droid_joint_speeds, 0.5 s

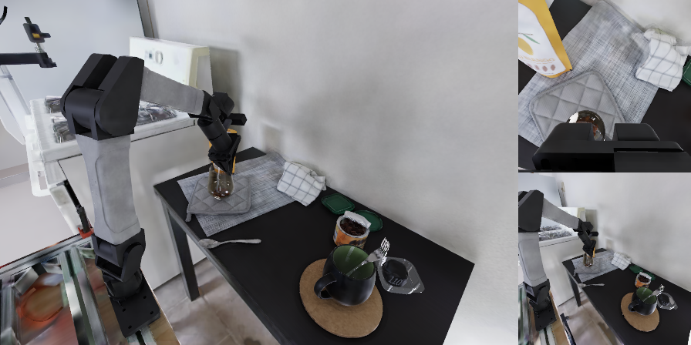R joints 25 102 75 -37 8 -2, 363 143 121, 46 7 -89, 40 -91 14, 3. Camera 22 -408 539, 54 64 -55, 77 -64 1

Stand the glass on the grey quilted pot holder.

[0.00, 0.00, 0.00, 0.00, 0.00, -0.01, 1.00]
